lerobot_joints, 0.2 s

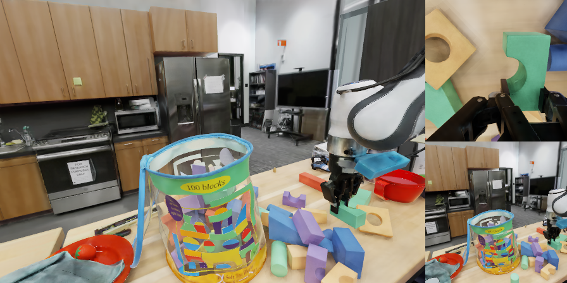R joints 0 -21 0 -169 2 148 11, 325 0 83, -1 1 -100, 22 98 1, 32. Camera 113 556 437, 80 -53 -27, -57 -82 -7
{"j1.pos": -0.4, "j2.pos": -21.1, "j3.pos": 0.3, "j4.pos": -168.8, "j5.pos": 1.9, "j6.pos": 148.3, "j7.pos": 10.5, "grip.pos": 37}

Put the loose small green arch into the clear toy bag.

{"j1.pos": -0.7, "j2.pos": -22.3, "j3.pos": 0.5, "j4.pos": -169.3, "j5.pos": 1.3, "j6.pos": 147.9, "j7.pos": 11.4, "grip.pos": 0}
